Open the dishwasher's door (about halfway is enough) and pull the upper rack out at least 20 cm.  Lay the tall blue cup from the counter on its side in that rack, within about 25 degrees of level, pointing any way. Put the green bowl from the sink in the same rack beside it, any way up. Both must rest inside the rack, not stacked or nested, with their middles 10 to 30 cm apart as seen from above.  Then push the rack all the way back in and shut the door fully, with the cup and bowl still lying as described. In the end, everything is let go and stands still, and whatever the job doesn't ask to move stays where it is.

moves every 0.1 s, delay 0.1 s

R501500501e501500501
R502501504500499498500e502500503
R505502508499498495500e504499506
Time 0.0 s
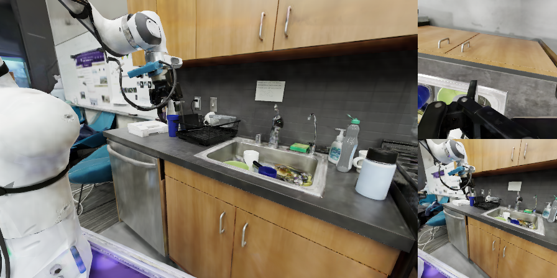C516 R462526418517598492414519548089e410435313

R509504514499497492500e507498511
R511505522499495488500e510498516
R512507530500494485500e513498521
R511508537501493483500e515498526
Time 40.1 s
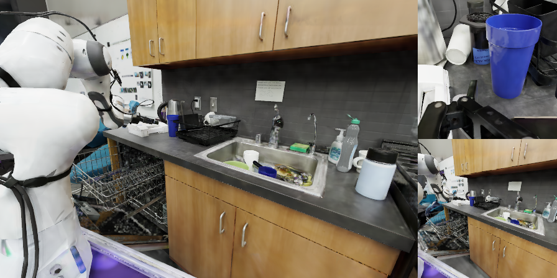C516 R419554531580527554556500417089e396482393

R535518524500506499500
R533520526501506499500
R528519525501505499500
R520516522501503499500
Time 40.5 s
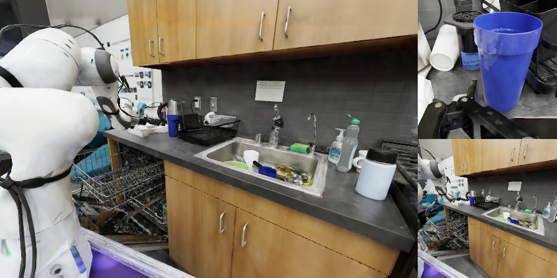C516 R429558535582527550552500415089e399487397

R515512520
R511510518
R509508516
R507507514
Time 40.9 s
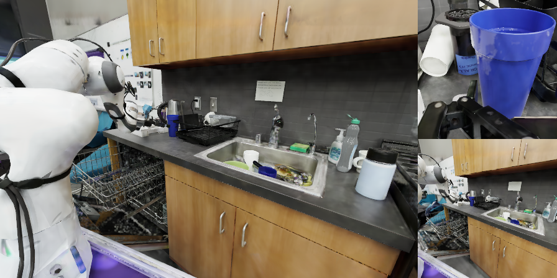C516 R436561539584527548550499413089e401495400

R506507513
R503506511
R503507511
R503507510
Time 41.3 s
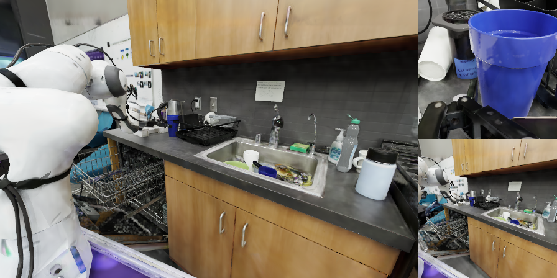C516 R438561541584526547549499413089e403497401

R504508510
R503507509
R500506508
R498506507
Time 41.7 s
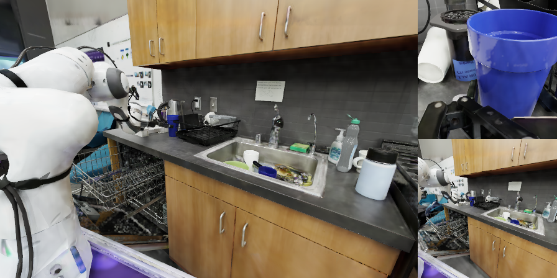C516 R440562541584526547549499413089e403499401

R496505506
R496505506
R496505505
R497505505
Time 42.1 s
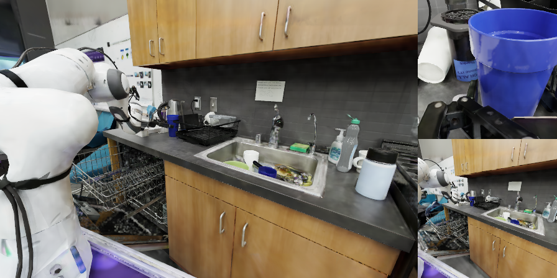C516 R440562542584526548550500413089e404500401

R498503503
R499501502
hold
hold
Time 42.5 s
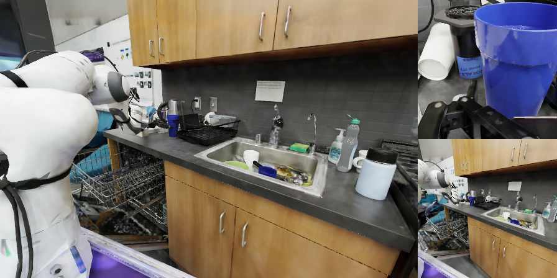C516 R439563543583526548550500413089e404502402

hold
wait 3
R503501502
R505501505
R505502505
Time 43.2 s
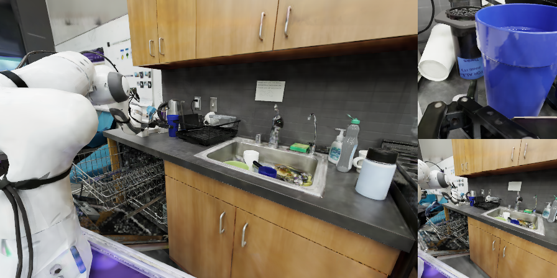C516 R440563543584526548550500413089e404502402

R506502507
R506503507
R505503507
R506503507
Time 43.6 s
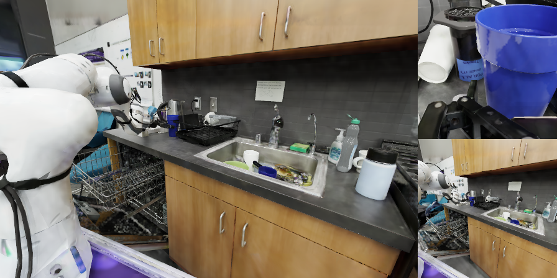C516 R441563544584526548550500413089e405504402

R507503507
R505503506
R503502504
R501502503
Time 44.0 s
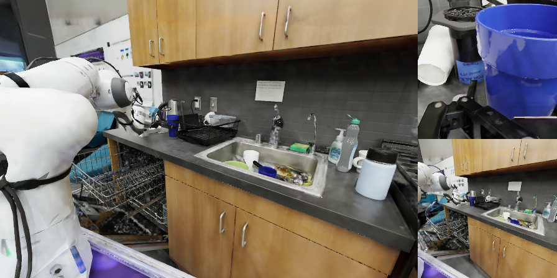C516 R443564546584526548550500413089e406506403

R500501502
hold
hold
hold
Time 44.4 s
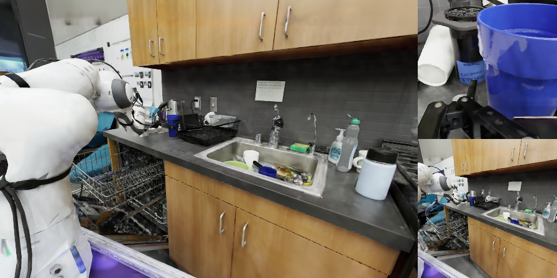C516 R443564546584526548550500414089e406507403

hold
hold
hold
hold
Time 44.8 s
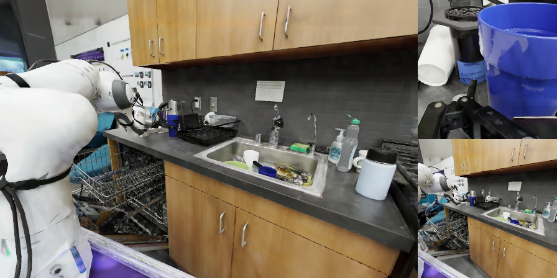C516 R443564546584526548550500414089e406508403

hold
hold
R499500500500500500460
R499500500500500500460
R499500500500500500460
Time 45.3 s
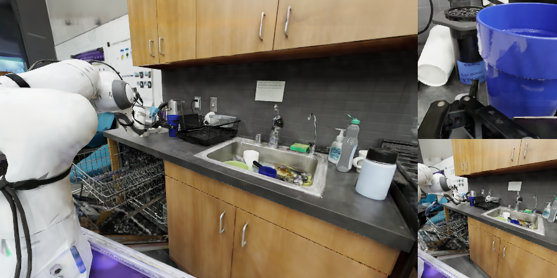C516 R443564546584526548550500414076e406508403

R499500500500501500460
R499500500500500500460
R500500500500500500460
hold
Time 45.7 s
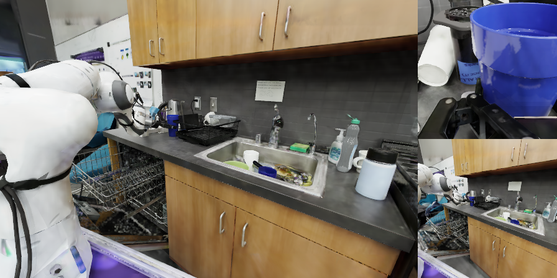C516 R443564547583526548550500414076e406508403

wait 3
R498497499
R496494499
R487487496
R478481493
R466470480500499499490
R458461467500497499490
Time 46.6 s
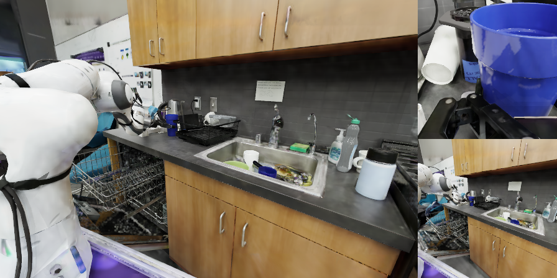C516 R440563547583526550551501414076e404506402

R453456455499496499490
R454452445500496499490
R456452439500495499490
R459454435501495499490
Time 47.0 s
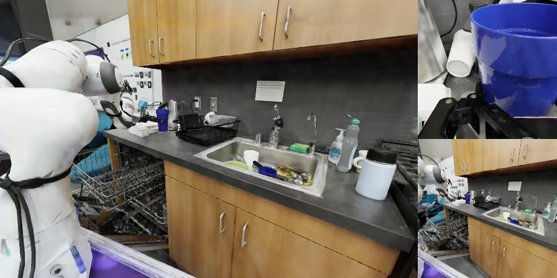C516 R422551540580527554556500417076e398489397

R460455434501494499490
R461456433501494499490
R461456434502494499490
R462456435502494499490
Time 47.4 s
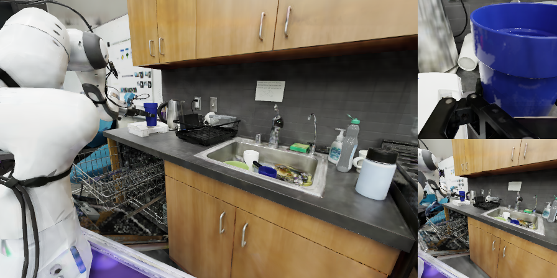C516 R409541529577528558561499421076e394473388

R462455437502494499490
R462455438503494499490
R477466452503496499490
R492477465503497498490
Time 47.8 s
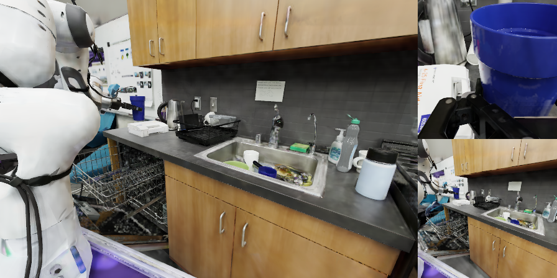C516 R392529514572529563566498425076e393460377

R506488477503499498490
R511493485503500498490
R511494489504500499490
R509493491504500499490
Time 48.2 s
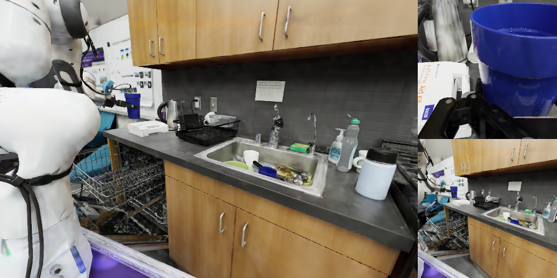C516 R392528511572528564567498426076e393455372

R508493492504500499490
R506494493
R503497495
R501499498
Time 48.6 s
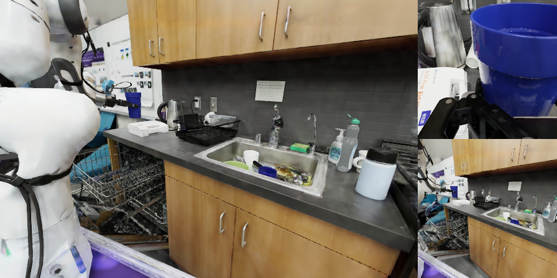C516 R394526509572526565567500426076e394454371

hold
R498501502
R498501502
R498501502
R498501502
R498501502
R499501502
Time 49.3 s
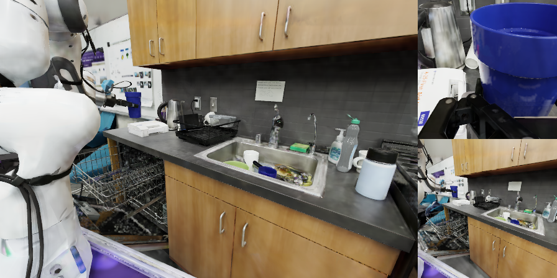C516 R394526508572525565567500426076e394453370

R499501502
R500501502
R500501502
R498507502500501503490e499503503
R492522500500502509490e498505505
R483545496499503520490e496508508
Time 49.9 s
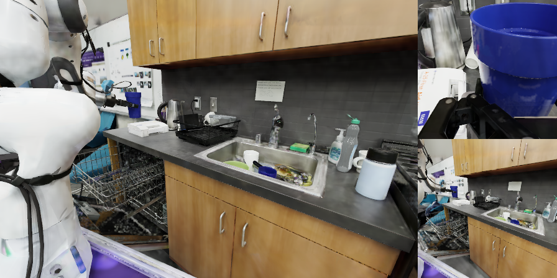C516 R394526508572526565567501426076e394454371

R471571492499506532490e495512512
R460589487499510542490e494515515
R450599483501515550490e493519518
R440601481502521556490e493522520
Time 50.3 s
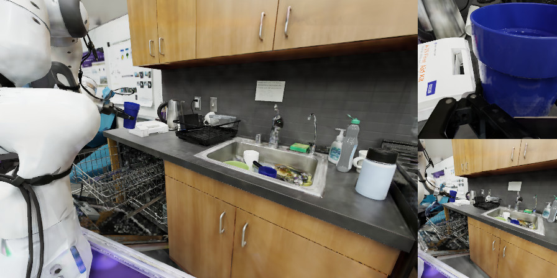C516 R384550504563550559556523421076e392457374

R433596481503527560490e493524521
R430585484504531561490e493525521
R430572490504535559490e494525521
R435557496504537556490e495525520
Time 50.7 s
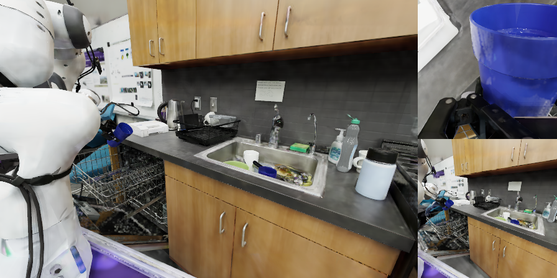C516 R367575496542577548517545412076e390462378

R443544502504537550490e496524518
R453531507504534544490e498521516
R464520510503529535490e499518513
R476511511503521525490e501513510
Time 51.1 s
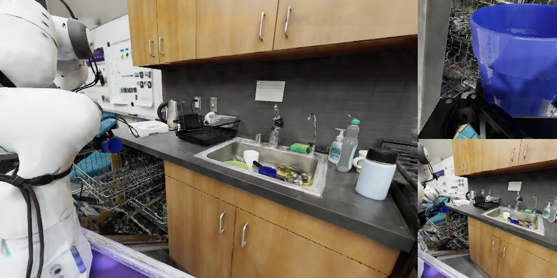C516 R350591494515590540459542419075e388469383

R486503511502513516490e502508507
R492498510502507510490
R494496509501503506490
R495496508501502505490
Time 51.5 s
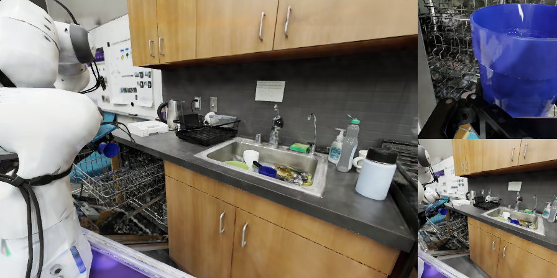C516 R347593494510591540447539424075e388471384

R496496508501501504490
R496497507501501504490
R497497506500500503490
R498499505
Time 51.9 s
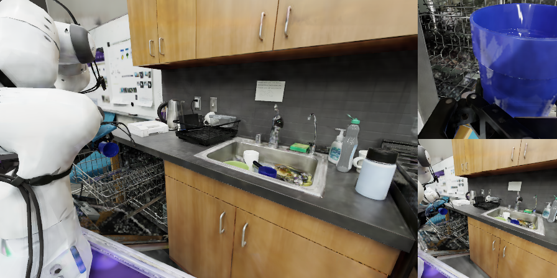C516 R347592496508591541445538425075e388471384

R499500502
R498501500
R498501499
hold
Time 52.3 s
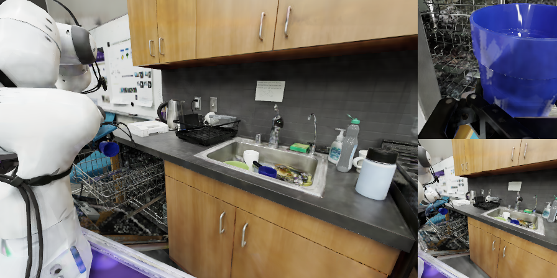C516 R346592497507591541445537426075e388471385

hold
hold
hold
hold
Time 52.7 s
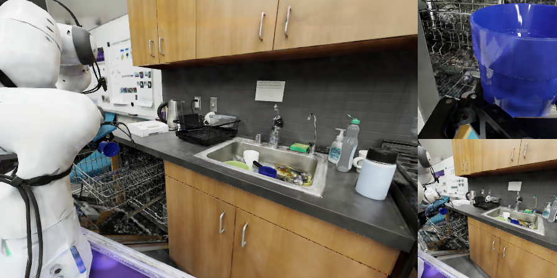C516 R346592497506591540445537425075e388472385

R505513505
R508526510
R511538515
R512545519
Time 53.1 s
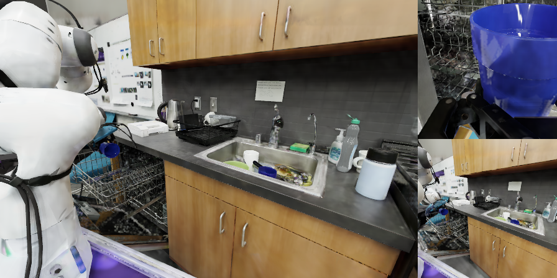C516 R348597498507592540445537425075e389475387

R512548521
R511547523
R510546524
R510545525
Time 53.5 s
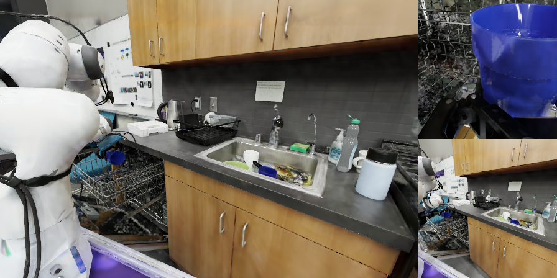C516 R352609501507592539445536424075e389484392

R509544525
R509543524
R508540523
R506536521
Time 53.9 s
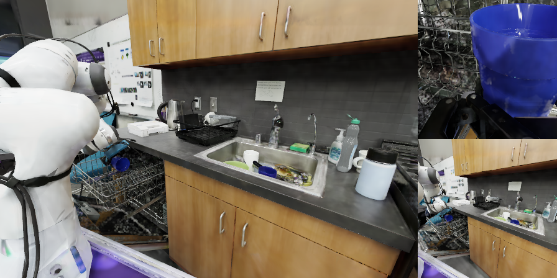C516 R356623507507592539445536425075e390497397

R504530518
R502522515
R501518513
R500514511
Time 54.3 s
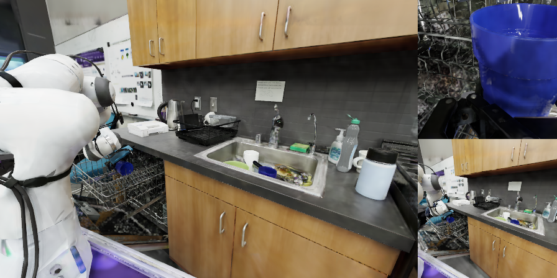C516 R358631511507592539445536425075e391506399

R500512509
R499510506
R499509505
R499509505
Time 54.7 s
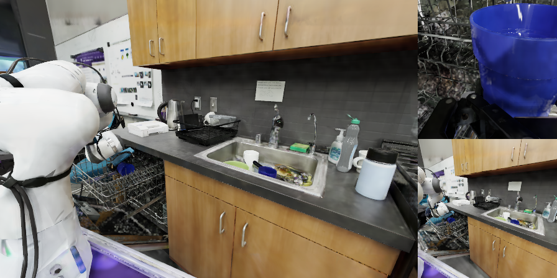C516 R359634512507591540445537425075e391511400

R499508504
R500508503
R500508503
R499506502
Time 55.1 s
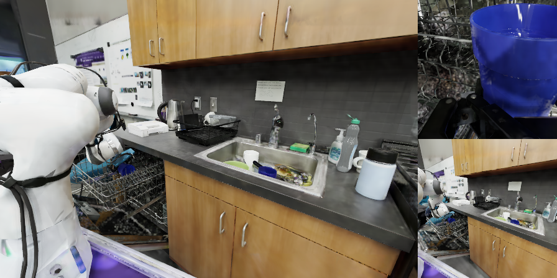C516 R359636514506591540445537425075e392513400

R499504501
R499502500
R499502499
R499502499500500499514
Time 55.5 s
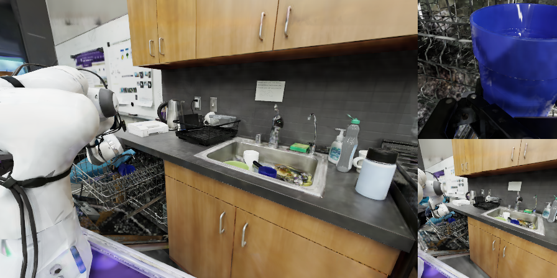C516 R359637514506591541445537425075e392514400

R499502499500500499513
R499502499500500499513
R499502499500500499507
hold
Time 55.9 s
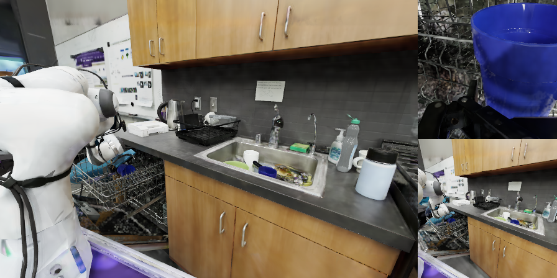C516 R359637514506591541445537425088e392514400

hold
hold
hold
hold
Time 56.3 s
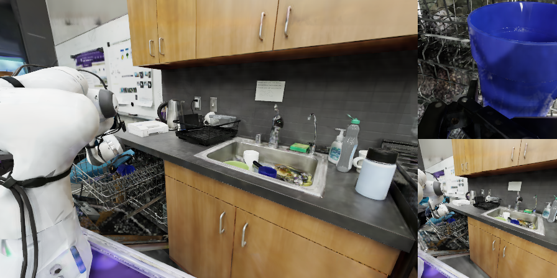C516 R359637514506591541445537425088e392515400

R502499500
R502499500
R502499500
hold
hold
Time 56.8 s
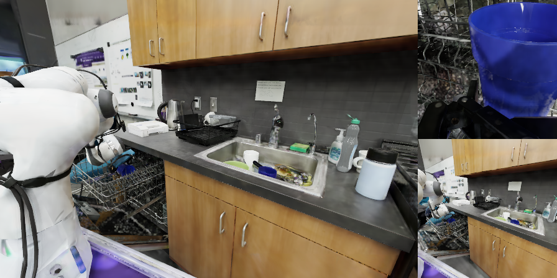C516 R359637514507591541446537425088e391515400

hold
R499497498
R499494497
R496483493
R493473489
R489455481
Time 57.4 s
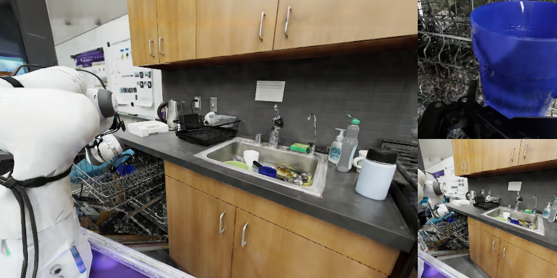C516 R358636514507591541446538425088e390512399

R487441473
R486432466
R488427460
R490427456
